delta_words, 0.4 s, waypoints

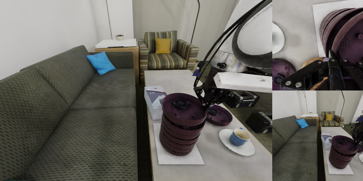R 263 303 320, -6 100 0, -98 -6 16, 4. Camera 547, -2 55 83, 100 3 0

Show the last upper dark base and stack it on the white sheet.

R right 7 down 7 near 3 cw 1 close 4
